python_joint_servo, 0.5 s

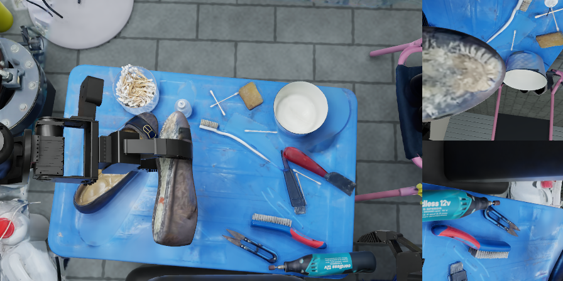R joints -19 -81 98 -93 -4 -36 1, 82 -271 73, 11 73 -67, 99 -6 10, 94. L joints -34 54 -62 -98 130 49 9, 301 36 190, -6 -86 -50, 7 -50 86, 79. Camera 171 -3 1089, 17 -1 -98, -7 -100 0
right.servo_j([-0.331, -1.409, 1.709, -1.615, -0.071, -0.623, 0.013])
right.gripper.move(0.094)
left.servo_j([-0.590, 0.946, -1.080, -1.713, 2.268, 0.851, 0.152])
left.gripper.move(0.079)

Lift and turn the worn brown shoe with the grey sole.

right.servo_j([-0.338, -1.436, 1.707, -1.635, -0.079, -0.632, 0.019])
left.gripper.move(0.038)
